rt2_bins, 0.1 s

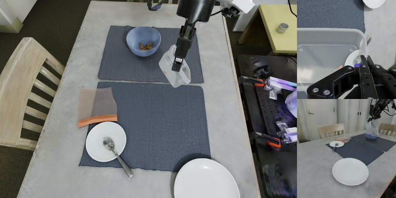R 507 16 246, 18 57 -80, 16 79 59, 5. Camera 560 297 595, 4 -46 -89, -100 -7 0

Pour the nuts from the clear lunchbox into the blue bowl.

0 127 136 121 122 142 129 254
